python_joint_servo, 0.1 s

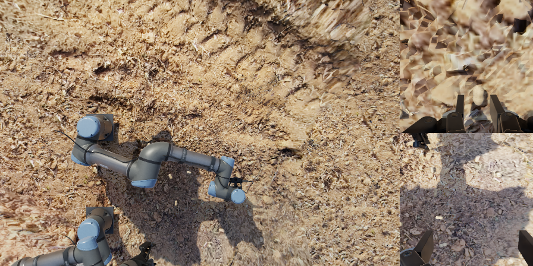R joints -72 -55 -112 -76 83 16, 379 -329 456, 47 3 -88, 1 -100 -2, 87. L joints -106 -154 -39 -75 84 -103, 794 -117 43, 0 -11 -99, 100 -7 1, 29. Camera 562 250 1991, 2 0 -100, 100 0 2
right.servo_j([-1.248, -0.959, -1.951, -1.330, 1.447, 0.277])
right.gripper.move(0.087)
left.servo_j([-1.853, -2.696, -0.676, -1.316, 1.465, -1.795])
left.gripper.move(0.029)

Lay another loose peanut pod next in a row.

left.servo_j([-1.856, -2.609, -0.753, -1.323, 1.465, -1.798])
